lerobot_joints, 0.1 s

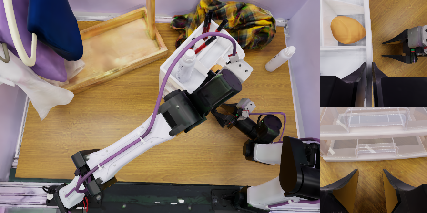R joints -12 109 20 72 -59 -14, 343 -232 37, 66 73 -15, 74 -67 -2, 40. L joints -56 131 141 -50 -11 -9, 348 -171 225, 56 -52 -64, -68 -73 0, 9. Camera 146 -4 826, 24 0 -97, 2 -100 1
{"right_j1.pos": -12.2, "right_j2.pos": 108.6, "right_j3.pos": 19.5, "right_j4.pos": 72.4, "right_j5.pos": -59.0, "right_j6.pos": -13.5, "right_grip.pos": 47, "left_j1.pos": -56.4, "left_j2.pos": 131.2, "left_j3.pos": 140.8, "left_j4.pos": -49.5, "left_j5.pos": -10.6, "left_j6.pos": -8.9, "left_grip.pos": 10}

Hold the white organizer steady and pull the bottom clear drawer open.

{"right_j1.pos": -11.8, "right_j2.pos": 109.1, "right_j3.pos": 20.3, "right_j4.pos": 72.3, "right_j5.pos": -58.6, "right_j6.pos": -13.2, "right_grip.pos": 48, "left_j1.pos": -56.5, "left_j2.pos": 130.8, "left_j3.pos": 140.1, "left_j4.pos": -49.0, "left_j5.pos": -10.7, "left_j6.pos": -8.6, "left_grip.pos": 0}
